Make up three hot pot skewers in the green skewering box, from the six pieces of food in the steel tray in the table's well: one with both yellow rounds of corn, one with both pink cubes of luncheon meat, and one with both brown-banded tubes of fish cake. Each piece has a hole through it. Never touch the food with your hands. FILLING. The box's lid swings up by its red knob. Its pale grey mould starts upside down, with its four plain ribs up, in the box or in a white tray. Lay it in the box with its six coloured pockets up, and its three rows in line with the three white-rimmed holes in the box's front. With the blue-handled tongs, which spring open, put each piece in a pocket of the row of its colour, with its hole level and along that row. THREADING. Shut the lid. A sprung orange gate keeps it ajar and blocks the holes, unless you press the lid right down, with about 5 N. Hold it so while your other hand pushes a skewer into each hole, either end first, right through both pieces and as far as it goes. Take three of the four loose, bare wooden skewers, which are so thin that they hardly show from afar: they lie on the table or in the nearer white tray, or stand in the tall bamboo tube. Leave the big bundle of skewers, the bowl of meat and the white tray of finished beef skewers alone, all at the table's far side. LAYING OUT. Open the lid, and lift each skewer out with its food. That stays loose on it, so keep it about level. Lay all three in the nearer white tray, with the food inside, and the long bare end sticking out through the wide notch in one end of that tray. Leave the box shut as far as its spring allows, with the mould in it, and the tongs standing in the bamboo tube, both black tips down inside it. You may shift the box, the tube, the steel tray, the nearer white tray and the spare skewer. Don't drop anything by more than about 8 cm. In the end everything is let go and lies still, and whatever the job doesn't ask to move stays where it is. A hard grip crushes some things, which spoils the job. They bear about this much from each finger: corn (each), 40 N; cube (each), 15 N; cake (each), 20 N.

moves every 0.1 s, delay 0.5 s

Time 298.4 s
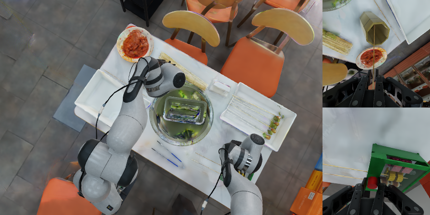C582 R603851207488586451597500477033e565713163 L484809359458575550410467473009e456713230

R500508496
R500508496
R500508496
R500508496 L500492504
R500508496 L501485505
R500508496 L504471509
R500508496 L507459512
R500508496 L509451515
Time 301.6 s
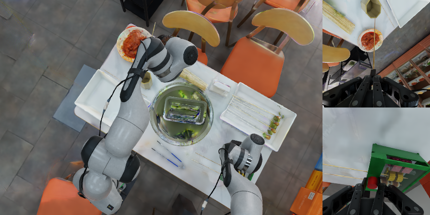C582 R603851207488586451597500477033e565713163 L491767371457575550410466473003e458716233

R500510496 L499500498
R500510496 L499500498
R500510496 L499500498
R500511496 L499500498
R500511496 L499500498
R500511496 L499500498
R500511496 L499500498
R500511496 L499500498
R500511496
R500511496
R500511496
R500511496
R500511496
R500511496 L504503492498497498498
R500512496 L507507484497495496498
R500512496 L514515466493491492498
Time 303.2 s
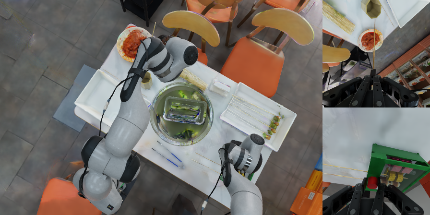C582 R603851207488586451597500477033e564713163 L491767371457575550410466473003e458716233

R500512496 L520521451490487489498
R500512496 L524527439487483487498
R500512496 L526530433486482486498
R500512496 L526534431486481485498
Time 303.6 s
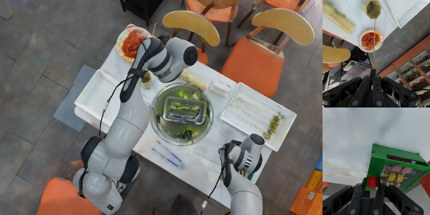C582 R603851207488586451597500477033e564713163 L491767370457576550410467473003e458715232

R500512496 L525537432486481485498
R500512496 L523540433486481485498
R500512496 L522541433486481486498
R500512496 L521542434486481486498
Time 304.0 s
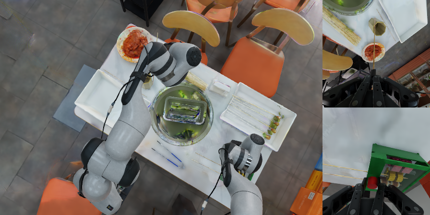C582 R603851207488586451597500477033e564713163 L498774353461586534410474465003e458714230

R500512496 L522543434486481487498
R500512496 L522543436486482486498
R500513496 L524544438487482486498
R500513496 L524544439488482486498
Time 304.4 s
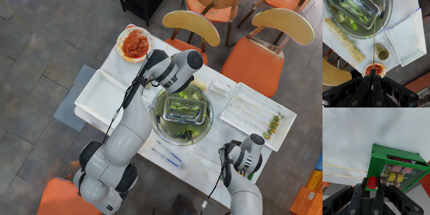C582 R603851207488586451597500477033e564713163 L506785336470594517413480455003e457712227

R500513496 L523544440488481486498
R500513496 L523543440488481486498
R500513496 L523542440488481486498
R500513496 L522543441488481486498
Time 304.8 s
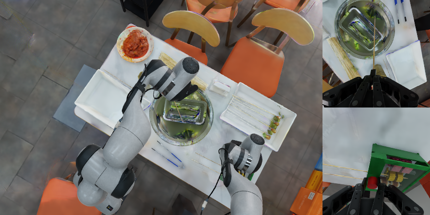C582 R603851207488586451597500477033e564713163 L513798316482598497419483443003e454709223

R500513496 L522543442488481486498
R500513496 L521545444488481487498
R500513496 L521546446488482488498
R500513496 L521547449489483488498
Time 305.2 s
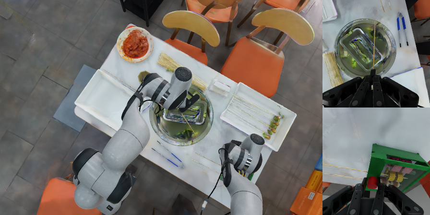C582 R603851207488586451597500477033e564713163 L522814294500598479428485432003e452707220

R500513496 L522549451489484488498
R500513496 L521550455490485488498
R500513496 L521552458490486489498
R500513496 L520549466491489491498
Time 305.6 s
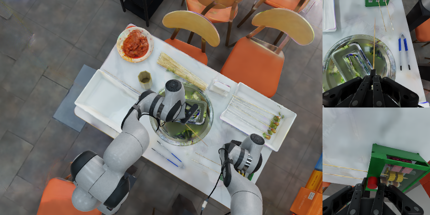C582 R603851207488586451597500477033e564713163 L529829275517593467439484422003e451706217

R500513496 L520545473492491492498
R500513496 L522537485495494494498
R500513496 L523532493497496496498
R500513496 L525522499499497498498
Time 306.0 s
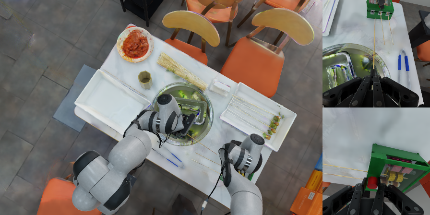C582 R603851207488586451597500477033e564713163 L535841260533586461448482416003e453706217

R500513496 L528515501499498498498
R500513496 L526508505500498497498
R500513496 L521505507500498497498
R500513496 L517504508
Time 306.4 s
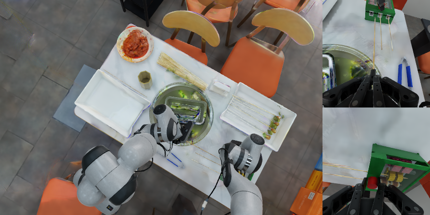C582 R603851207488586451597500477033e564713163 L538854249541581458454478414003e458710221

R500513496 L514503508
R500513496 L514503507
R500513496 L514503507
R500513496 L512504506
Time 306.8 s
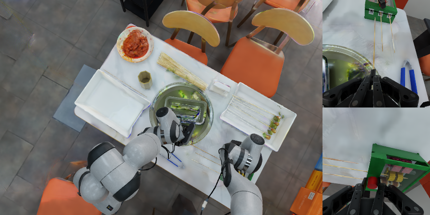C582 R603851207488586451597500477033e564713163 L542858247542580458455478414002e461712223

R500513496 L508504505
R500513496 L504503503
R500513496 L501501502
R500513496
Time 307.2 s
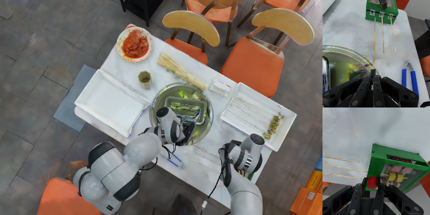C582 R603851207488586451597500477033e564713163 L543858247543580458455479413002e462713224

R500513496 L498497500
R500513496 L498497499
R500513496 L498497499
R500513496 L498497498
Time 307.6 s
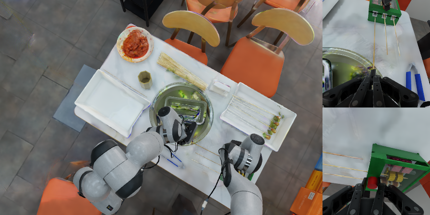C582 R603851207488586451597500477033e564713163 L546859248544580458455479413002e463714225

R500513496 L498497498
R500513496 L498497498
R500513496 L498497499
R500513496 L498497499
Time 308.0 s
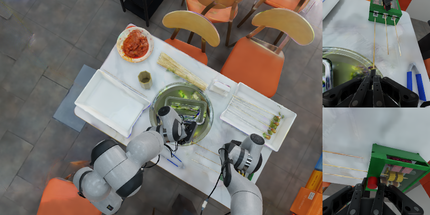C582 R603851207488586451597500477033e564713163 L546859249544579458455479413002e463714226

R500513496 L498498499
R500513496 L498498498
R500513496 L497499498
R500513496 L497499498
R500513496 L498500499
R500513496
R500513496
R500513496
R500513496
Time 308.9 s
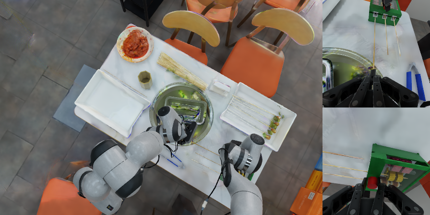C582 R603851207488586451597500477033e564713163 L546859249544580458455479413002e463714225

R500513496 L504500498
R500513496 L507500497
R500513496 L510500495
R500513496 L510500496
R500513496 L511501496
R500513496 L513501497
R500513496 L514502497
R500513496 L514502498
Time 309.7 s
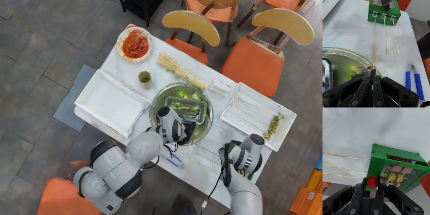C582 R603851207488586451597500477033e564713163 L546858248544579458455479413002e463714225

R500513496 L512502500
R500512496 L511503502
R500512496 L510503503500497501498
R500512496 L509503503500497501498
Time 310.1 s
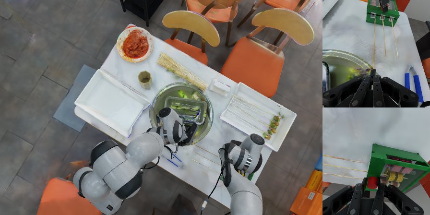C582 R603851207488586451597500477033e564713163 L547858246544579457454479414002e463714225

R500512496 L509504503500497501498
R500512496 L508504502
R500512496 L506505502
R500512496 L504505501
